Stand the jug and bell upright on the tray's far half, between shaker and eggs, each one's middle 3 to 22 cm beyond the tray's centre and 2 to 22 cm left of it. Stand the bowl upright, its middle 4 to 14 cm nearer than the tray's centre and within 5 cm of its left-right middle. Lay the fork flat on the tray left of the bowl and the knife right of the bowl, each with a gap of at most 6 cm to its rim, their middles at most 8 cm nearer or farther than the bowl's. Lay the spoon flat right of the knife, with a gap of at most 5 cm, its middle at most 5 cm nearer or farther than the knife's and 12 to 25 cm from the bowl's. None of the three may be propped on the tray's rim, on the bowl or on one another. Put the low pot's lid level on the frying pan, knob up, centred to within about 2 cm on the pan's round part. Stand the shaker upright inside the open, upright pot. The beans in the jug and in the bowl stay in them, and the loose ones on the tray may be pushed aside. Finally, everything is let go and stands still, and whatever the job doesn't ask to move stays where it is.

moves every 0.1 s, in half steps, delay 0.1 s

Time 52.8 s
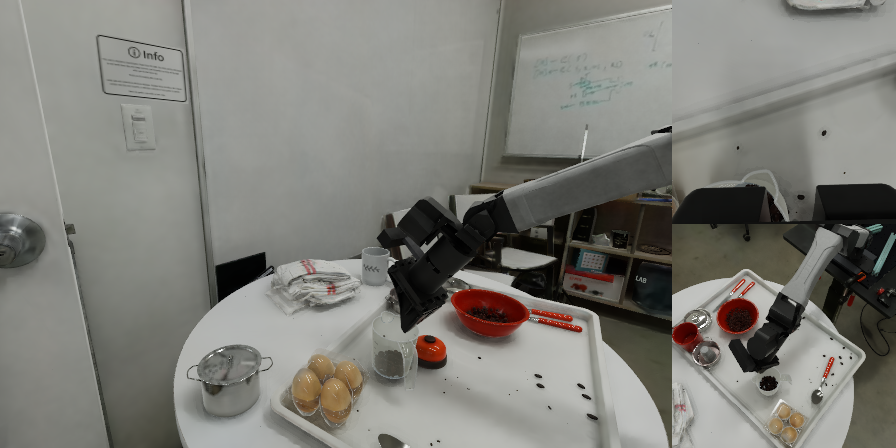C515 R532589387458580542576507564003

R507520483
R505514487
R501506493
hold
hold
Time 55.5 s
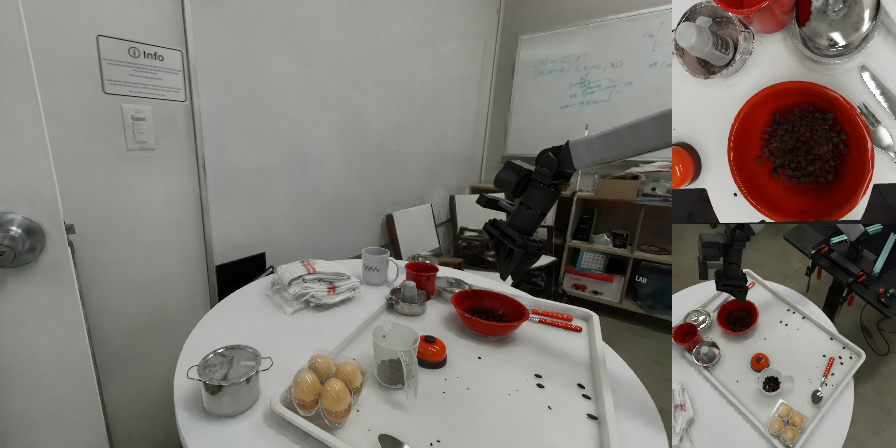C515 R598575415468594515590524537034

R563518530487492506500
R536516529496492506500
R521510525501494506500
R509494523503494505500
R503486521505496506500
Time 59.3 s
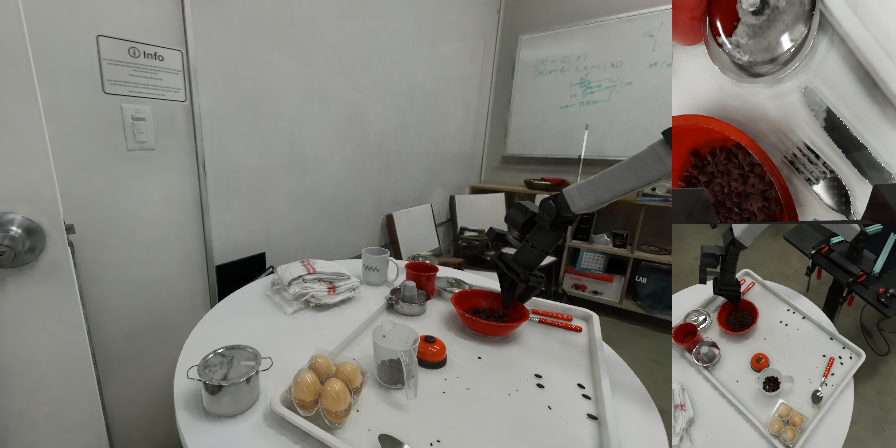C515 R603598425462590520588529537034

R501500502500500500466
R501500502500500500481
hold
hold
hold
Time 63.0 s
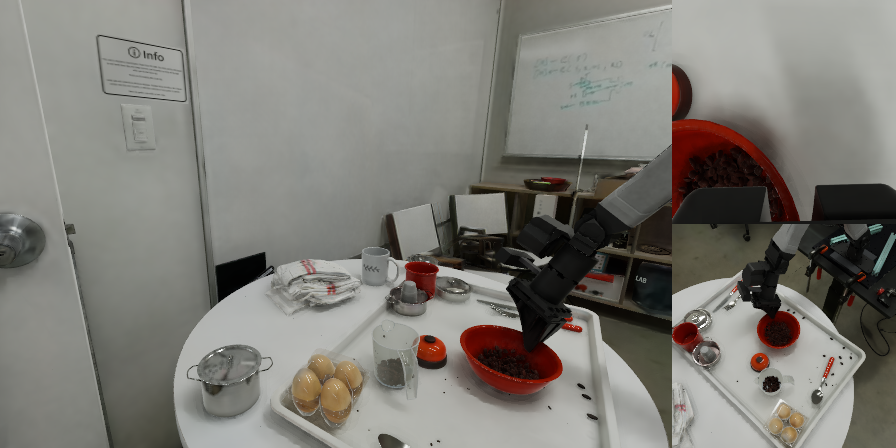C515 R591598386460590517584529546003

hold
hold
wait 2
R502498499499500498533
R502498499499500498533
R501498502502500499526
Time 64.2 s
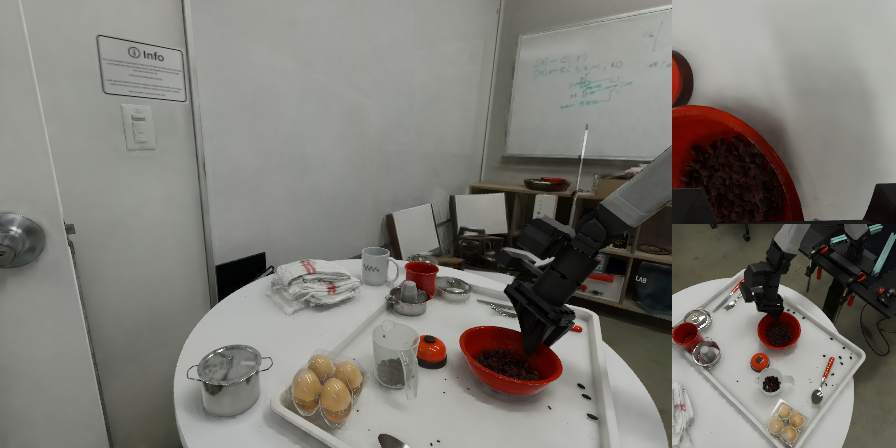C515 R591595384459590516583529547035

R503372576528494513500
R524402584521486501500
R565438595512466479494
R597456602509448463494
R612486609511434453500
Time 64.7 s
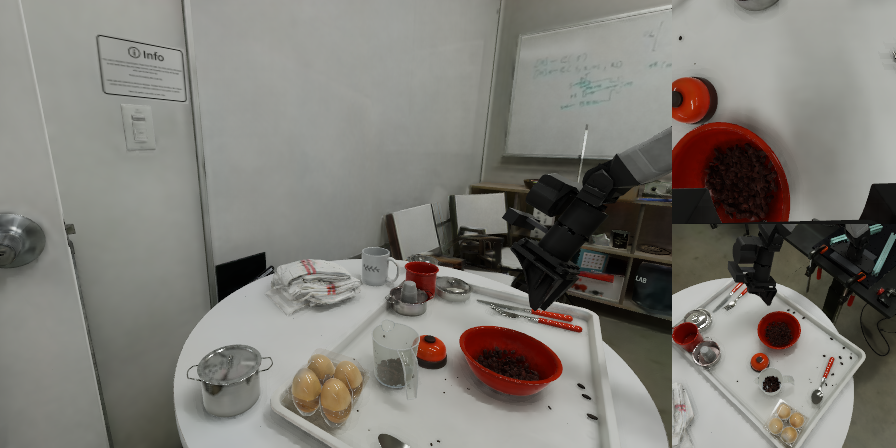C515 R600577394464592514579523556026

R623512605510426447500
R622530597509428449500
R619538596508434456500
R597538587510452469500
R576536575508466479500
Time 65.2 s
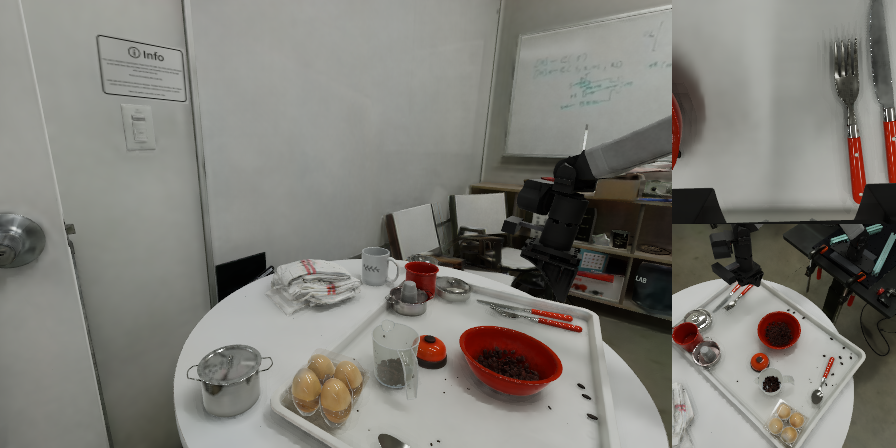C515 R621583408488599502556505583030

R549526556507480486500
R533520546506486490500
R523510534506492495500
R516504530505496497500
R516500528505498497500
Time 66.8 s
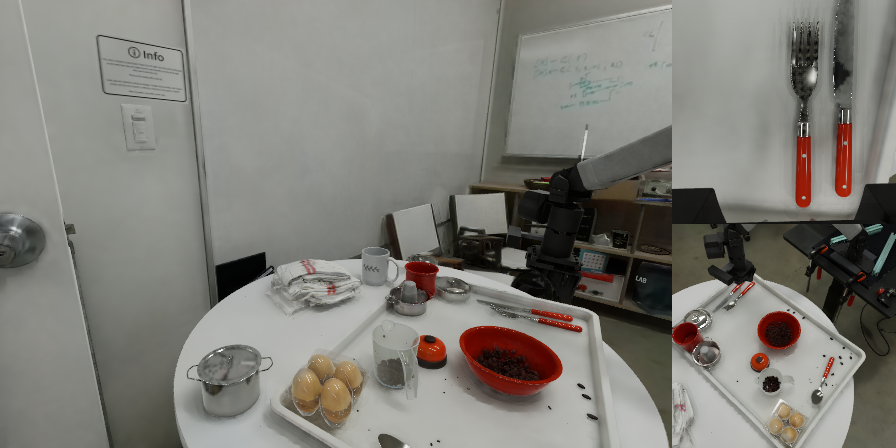C515 R627588416493600504548500588030

R489560538507502514500
R492572521502500513500
R486566507498498510500
R479556499497498508500
R481544493496498506500
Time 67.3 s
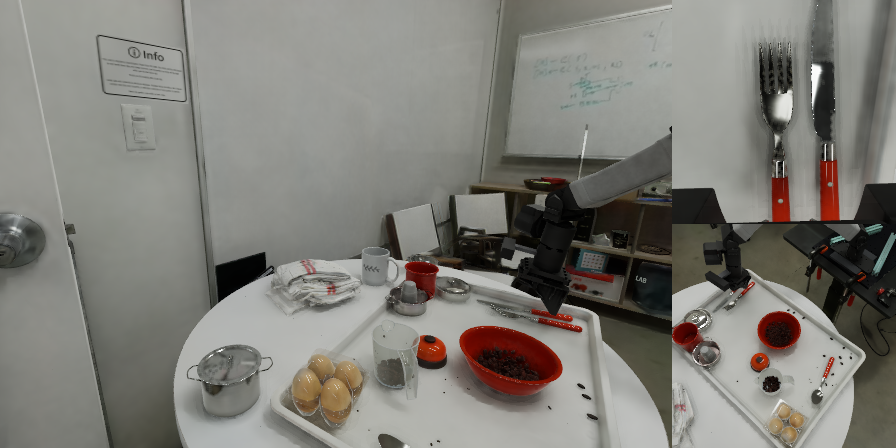C515 R627600423488599509548498587030

R482536495498498505500
R485530496
R485526496
R487518495
R487510495
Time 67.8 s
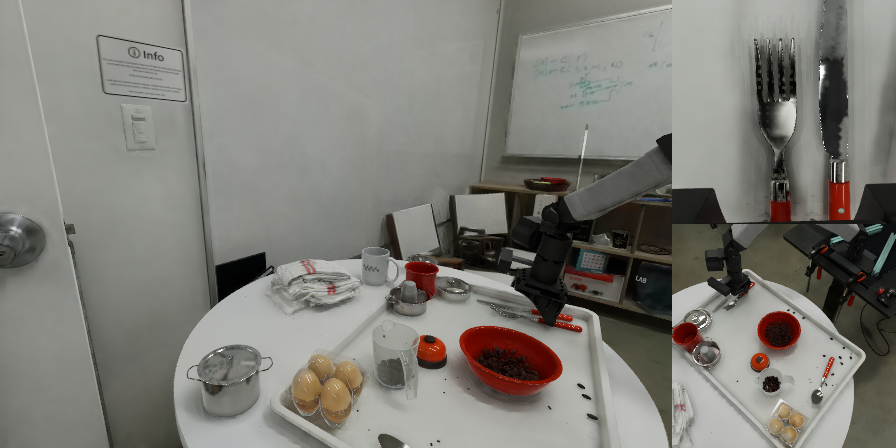C515 R627606423488599508548499587030

R485504496
R485504496
R485504496
R485504496
R487504495
R488504497
R487504495
R488504497
R489504496
R489504496
R489504496
R489504496
R489504496
R489504496
R489504496
R489504496500500504470
R489504496500500504470
R496504495500498500484
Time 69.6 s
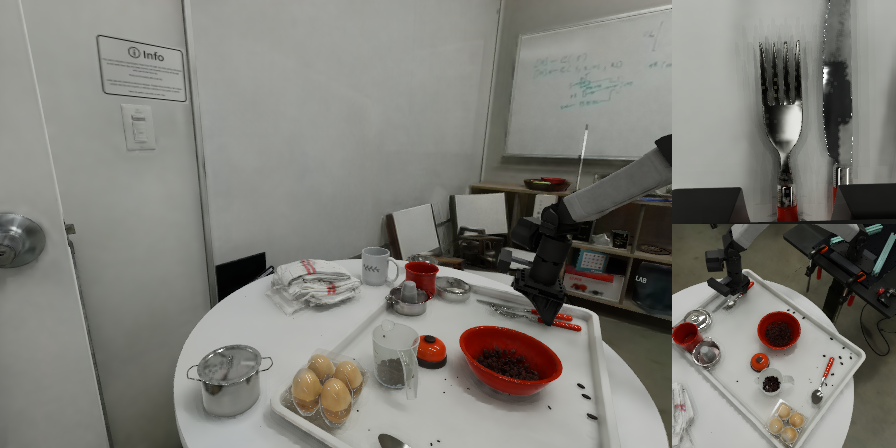C515 R625606424485598509549499587011

R504498489496498497488
R504498489496498497488
R504498489496500497488
R504498489
R504498489
R504498489
R504498489
R497460508507498501490
R491424527515498504490
R479386517518500505490
R470348507519502507490
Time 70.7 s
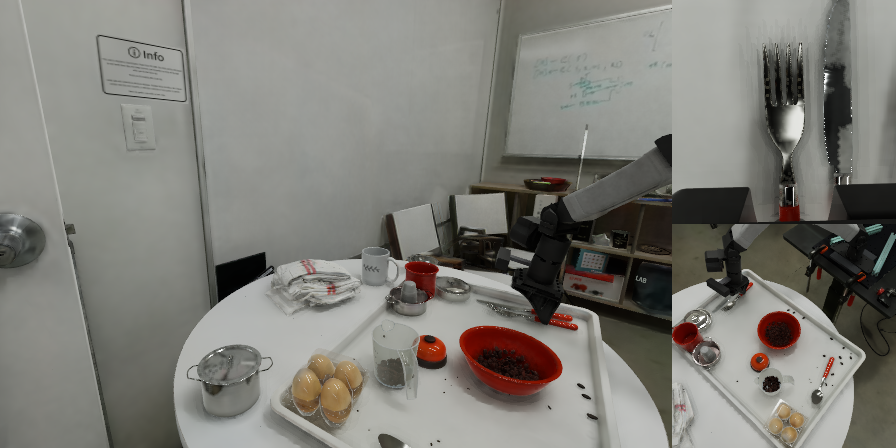C515 R623604424484598509548499588011

R444344467519504507490
R423364426516506506490
R412404385508508503490
R410432368503510501490
R417452362500516500490
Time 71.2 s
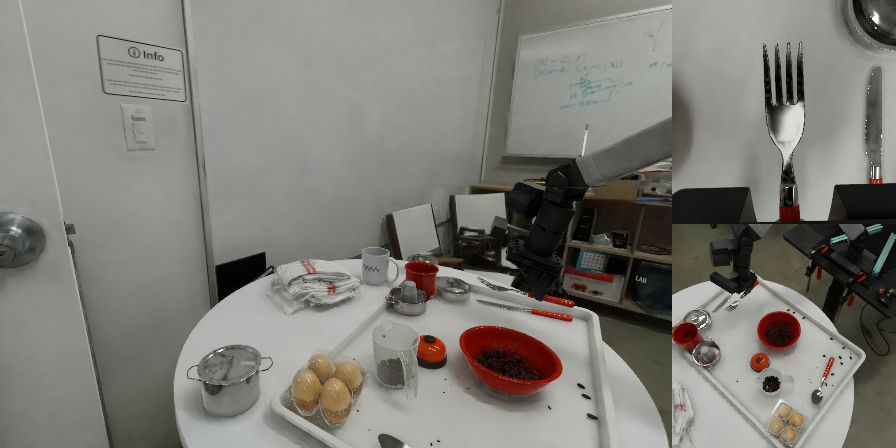C515 R605584405479597512544499590011

R421456367502520499490
R419460372504522498490
R414464375504522500490
R414468375507522501490
R417468373507524501490
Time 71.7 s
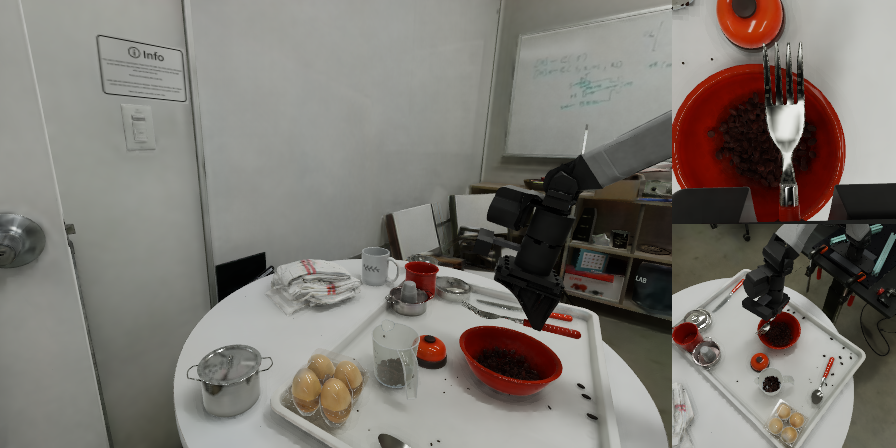C515 R585582373481598507546503589011

R415488381507524501490
R409506393507524501490
R418532426507524501490
R425558454507522501490
R454570482508520498490
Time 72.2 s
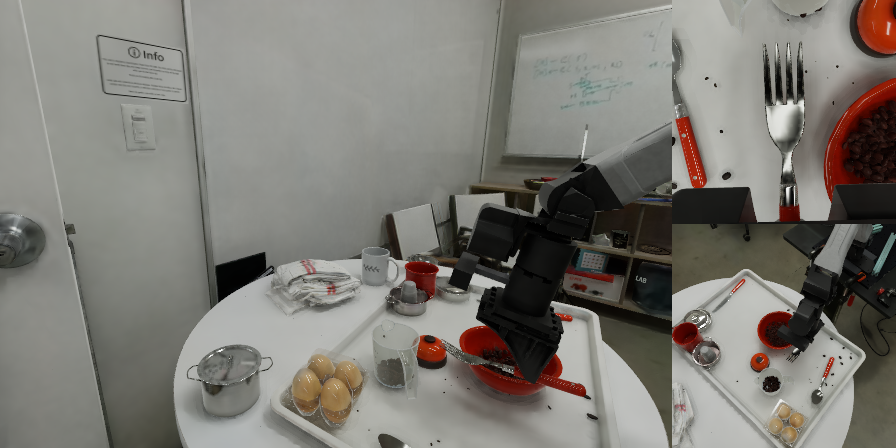C515 R566588347481598506550504587011

R476568496507518497490
R491552509509514496490
R500546513509510496490
R505536515507508497490
R510532515506506495490
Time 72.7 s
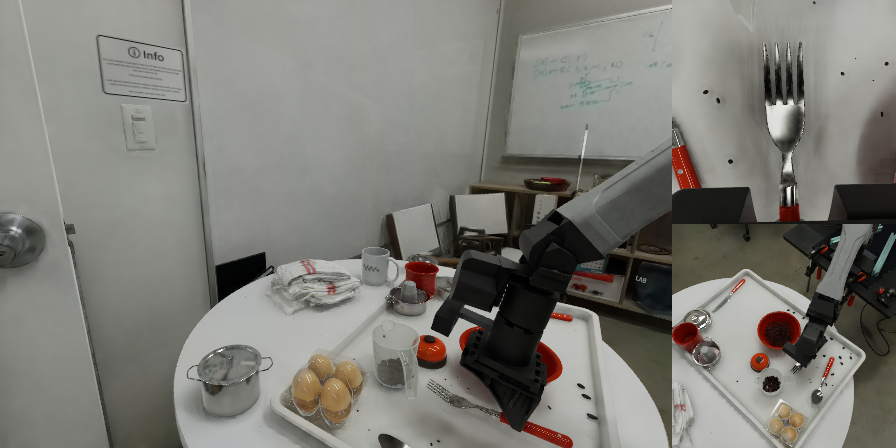C515 R563600344483598507555504584011

R518528514506506493490
R519528513507504492490
R518520514507504492490
R516514515506504493490
R511508515506504495490
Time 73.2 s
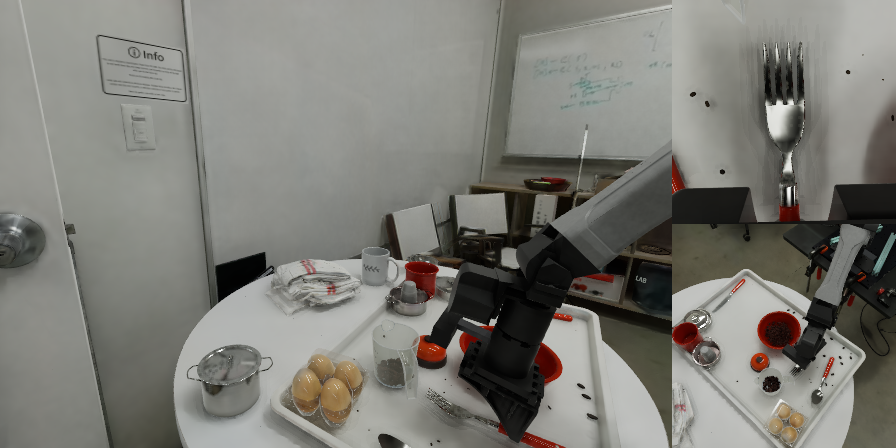C515 R564604344484599507555503583011

R510504515507504497490
R510504515507504497490
R511504515506504495490
R510504513506504495490
R508504512505502497490
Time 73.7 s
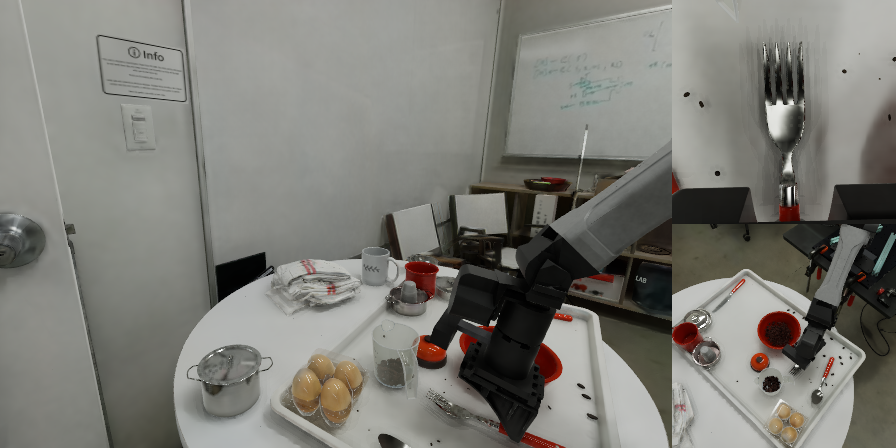C515 R564604345485599509556501583011

R506502508
R506502504
hold
hold
hold
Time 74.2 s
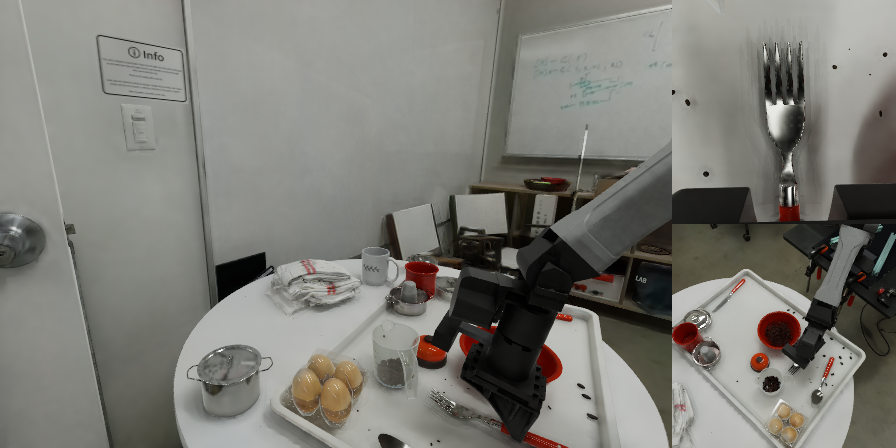C515 R565605345487599510556499583011

hold
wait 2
R497498499498500501518
R497498499498500501518
R497498499498500501517
hold
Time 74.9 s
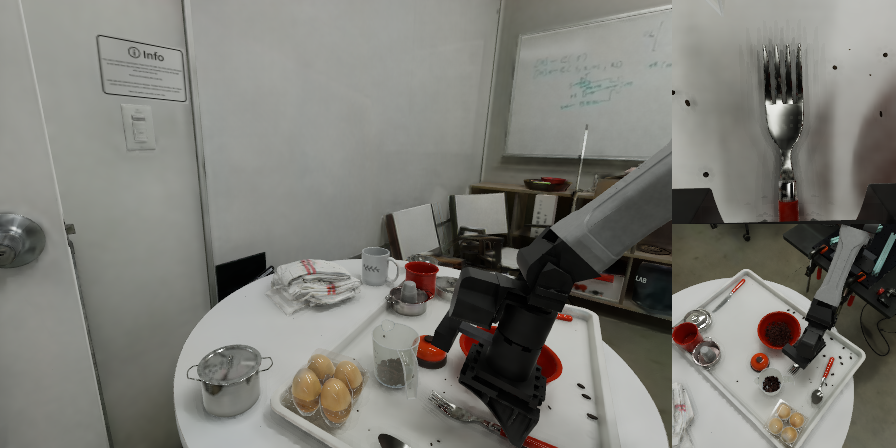C515 R565605345487599510556499583029

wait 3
R498498501
R498498501
R488466503503500505500
R477434507504500513500
R454390511509498524500
R426348517513496536500
R422352484509478524500
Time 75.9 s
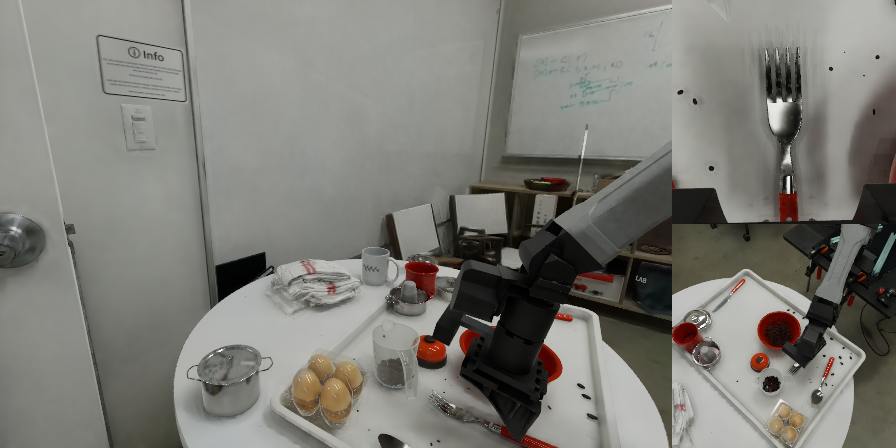C515 R563597346483598512556500583029

R428380450503460505500
R439434423498454492500
R446482415497456488500
R462524438497470488500
R479540461496482487500
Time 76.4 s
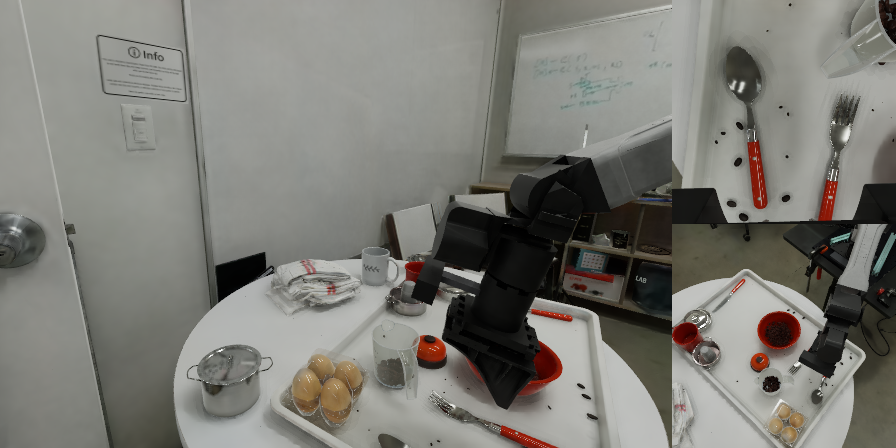C515 R551583334482598507536499593029

R483528479498490492500
R477512489500494500500
R480500492501494502500
R487498491501494502500
R492500493
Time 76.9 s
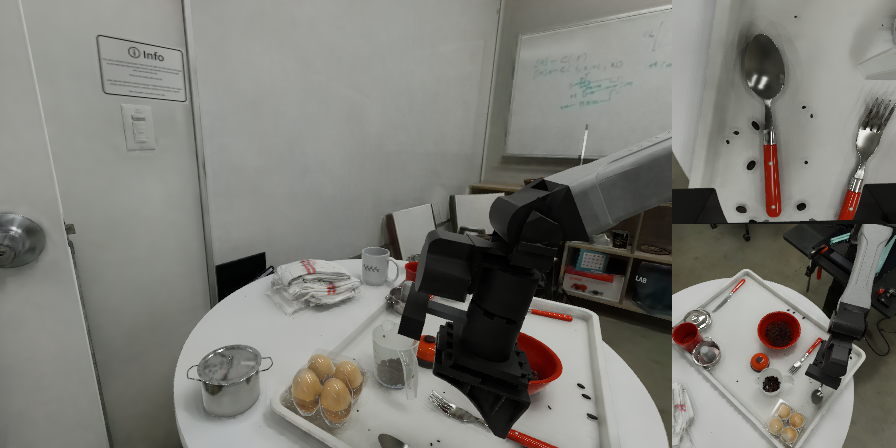C515 R549587332486599506534499594029

R494502492
R494502492
R494502492
R497500493
R498500496
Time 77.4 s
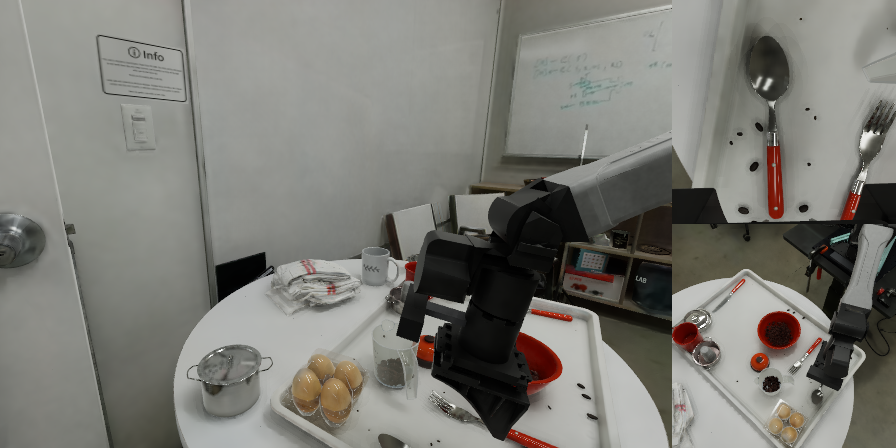C515 R549587331486599506532499595029

hold
hold
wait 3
R486524498503502512500
R470546492509502523500
R477568493507502519500
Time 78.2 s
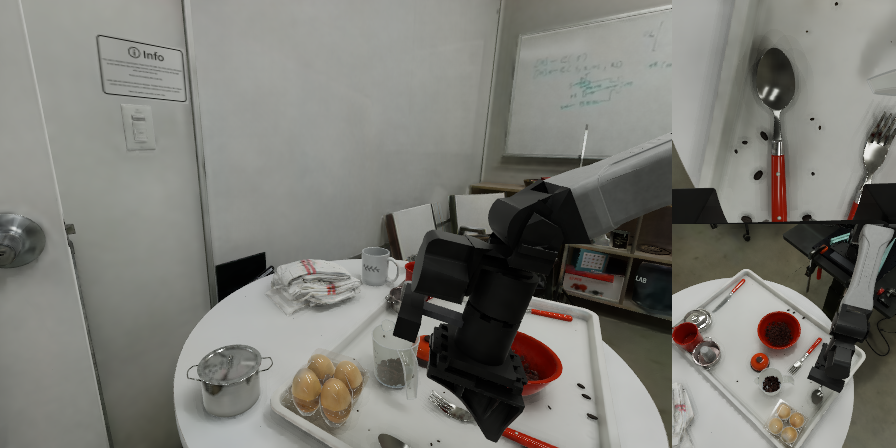C515 R543590332476597507531501595029

R498574492505502506500
R497564499504504503500
R505562506503506496500
R514556507501506493500
R511546510502506495500
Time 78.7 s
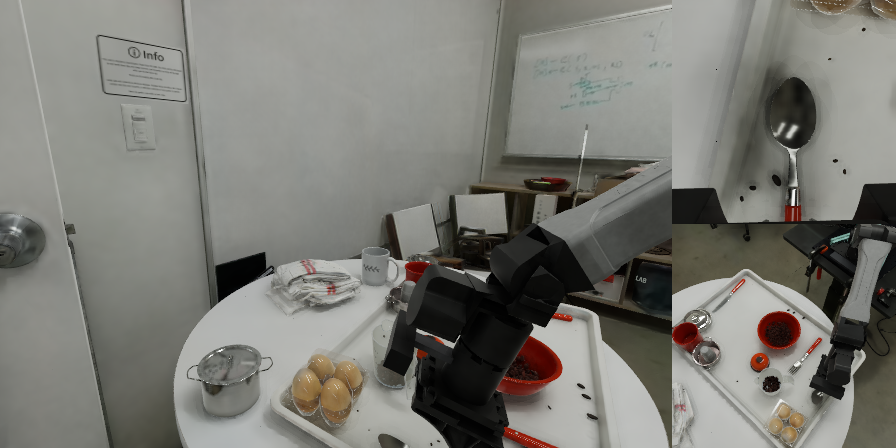C515 R541601330472596508530501595029

R505530511502506499500
R502522513503506501500
R502514513503506501500
R505512511502506499500
R505508511502506499500
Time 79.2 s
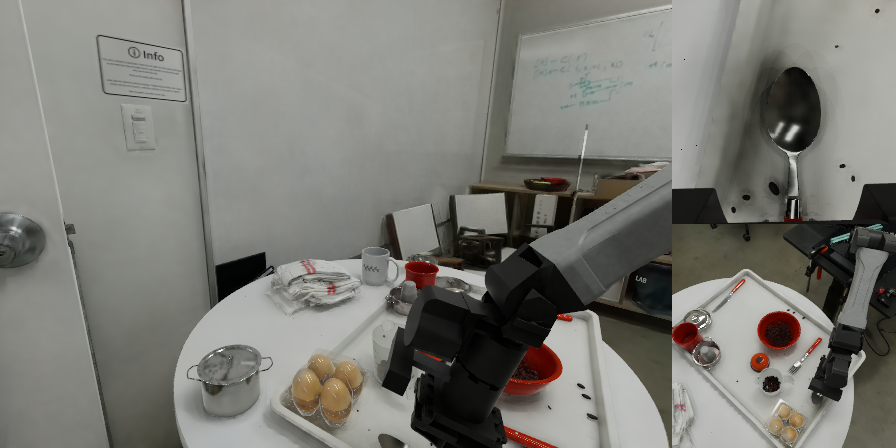C515 R541605330473596508530500595029

R502506510503506501500
R502504510503506501500
R503504512503506501500
R504506509
R506506504
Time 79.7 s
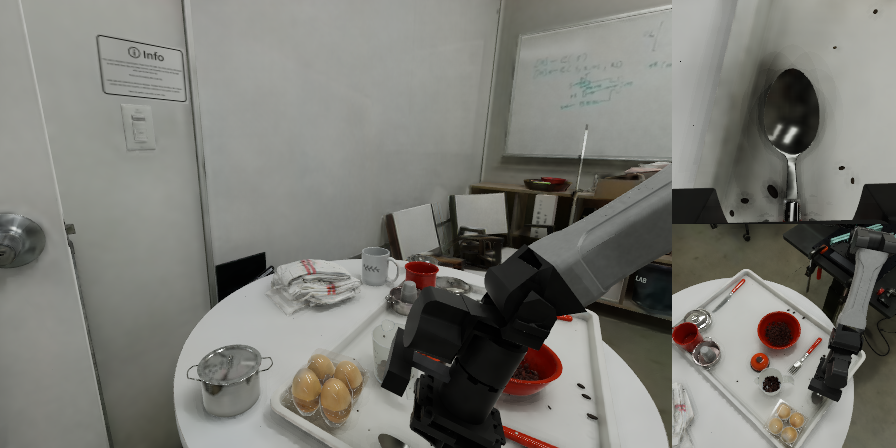C515 R540605331472596509531500595029

R508506503
R510506502
R507504501
R504502500
hold
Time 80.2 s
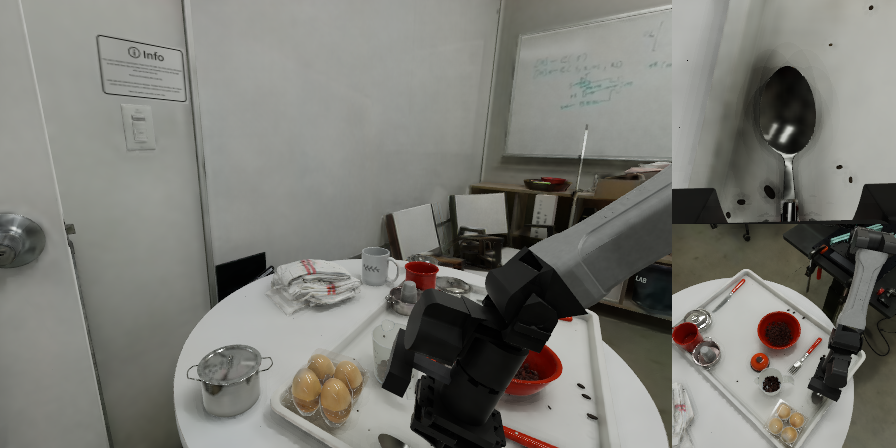C515 R541606331473596510532499595029

hold
hold
hold
R498498501500500500470
R498498501500500500470
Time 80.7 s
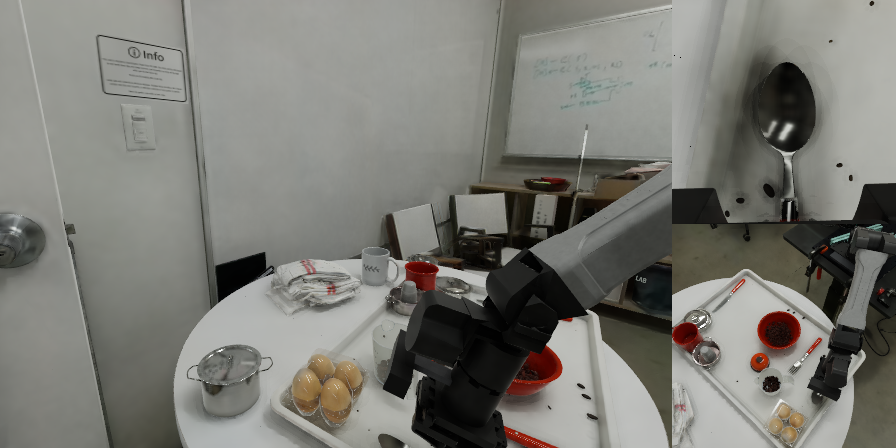C515 R541606331473596510532499595015

R498498501500500500485
R498498501500500500489
R498498501500500500489
R498498501500500500489
hold
R498496501
R498496501
R498496501
R479460503501500511490
R461422507502500519490
R468384511503502521490
R474348515505502524490
R499336529504504527490
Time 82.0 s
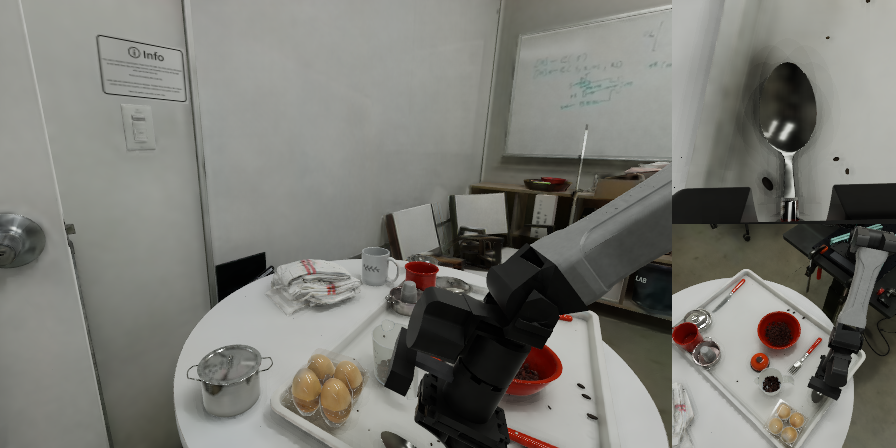C515 R542601331473596510532499595011

R530350539506506526490
R579394553504506513490
R605434563503506505490
R617462588502506499490
R616470609502506499490
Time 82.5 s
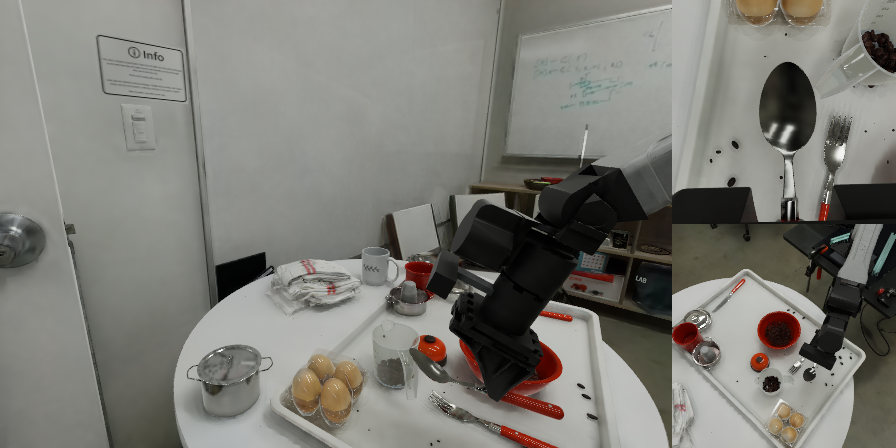C515 R557582344468594515540499591011

R599468632504504503490
R588464642504504505490
R580476644504500503490
R582488640501500502490
R580490639501498502490
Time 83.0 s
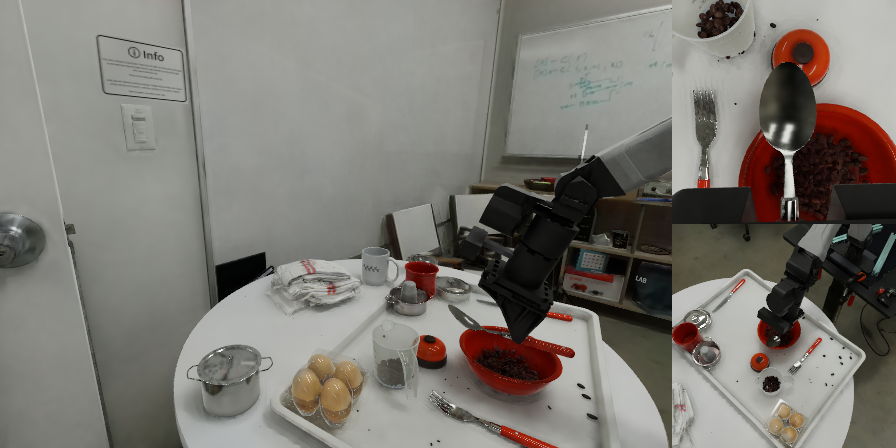C515 R579582375474595519552497585011

R573494645502498504490
R567514641502496504490
R565532635501496502490
R551548611500494500490
R537554591501492502490
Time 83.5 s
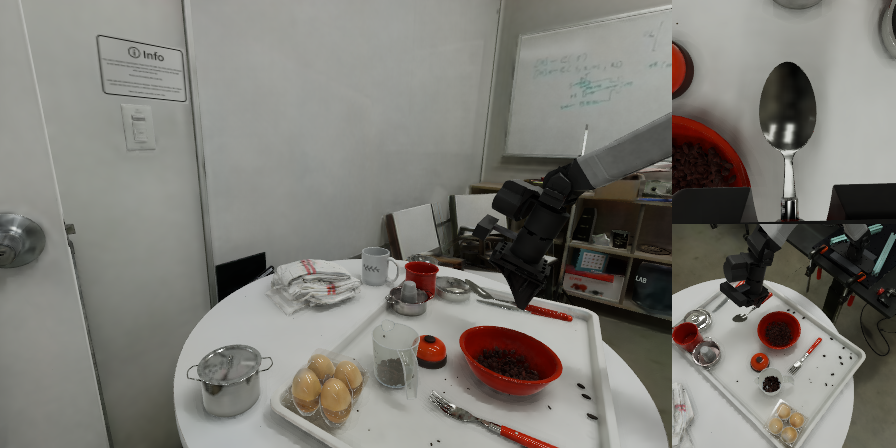C515 R597586405477595521559497581011

R522558556499490503490
R512560534499490503490
R501552517499492503490
R497546508500492504490
R493534503500494504490
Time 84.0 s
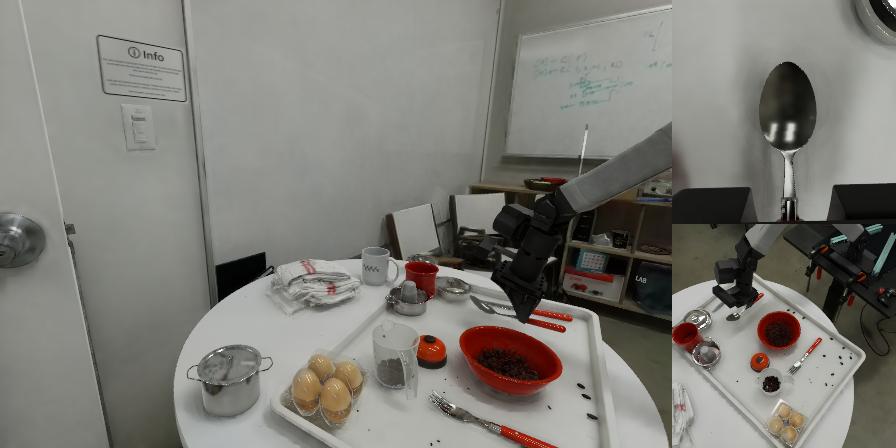C515 R603599412478596518558498581011

R495530498497494504490
R498530492496496502490
R498530492496496502490
R497520495
R498514492
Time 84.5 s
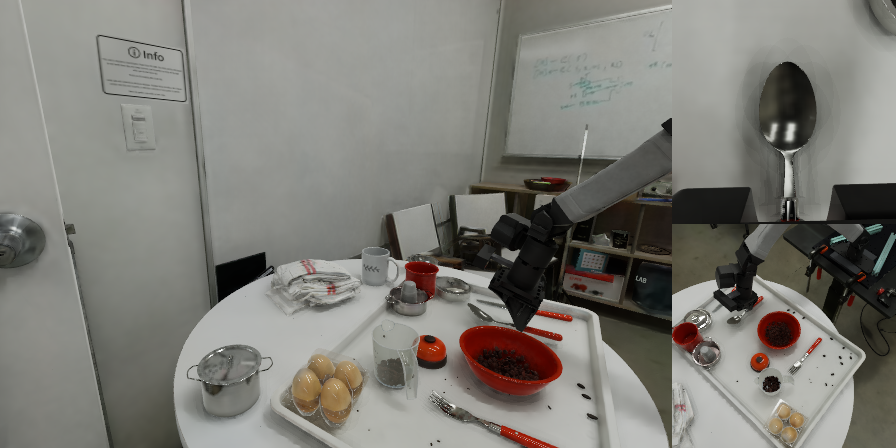C515 R602603412478596517558498582011

R497510495
R497508495
R497510495
R497510495
R499510494
R502508490
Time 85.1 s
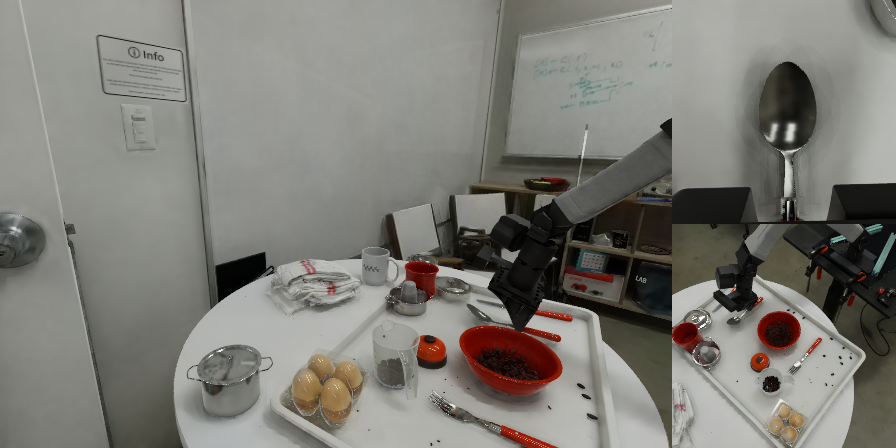C515 R602604412477596517557499582011

R503506492
R501504497
hold
hold
hold
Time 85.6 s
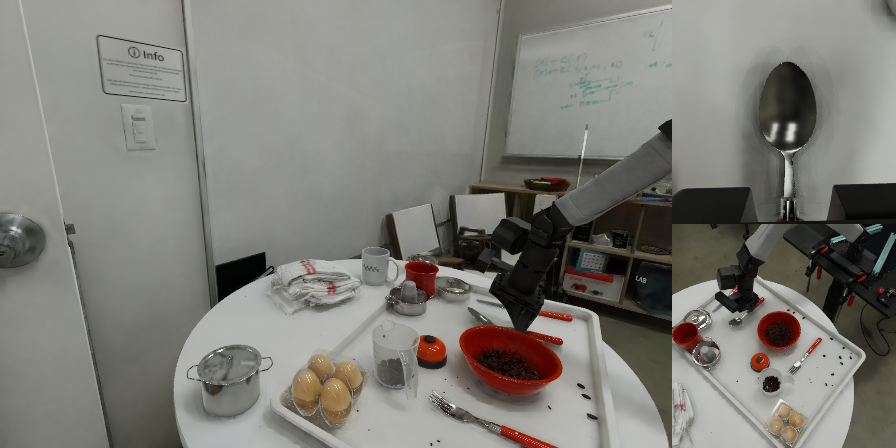C515 R602605411477596516556500583011

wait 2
R499498503500500500519
R499498503500500500519
R499498503500500500518
hold
R499496503
R499496503
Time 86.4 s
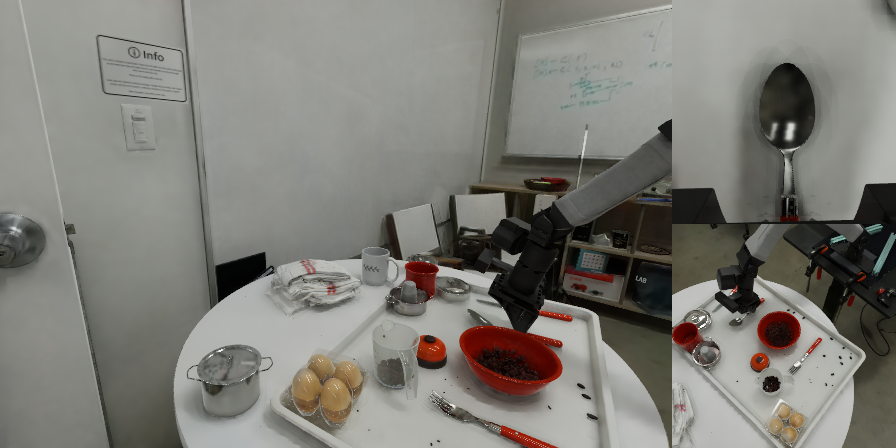C515 R602605411477596516556500583030

R499496503
R499496503
R499496503
R496464511506500504500
R493434519512500506500
R488392535521500512500
R478352552530500517500
R503328558529496515500
R533330555524494509500
R587390552507486497500
